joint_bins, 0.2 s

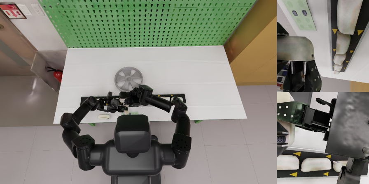R joints -56 -19 81 -84 -17 38 49, 427 74 172, -9 49 -87, 98 18 0, 12. L joints -38 42 -64 -69 116 60 -10, 375 81 143, -4 -87 -49, 9 -49 87, 39. Camera -23 -20 1427, 40 -1 -92, 0 -100 1

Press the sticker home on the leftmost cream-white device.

129 129 128 129 128 128 127 0 128 128 128 128 128 128 128 0
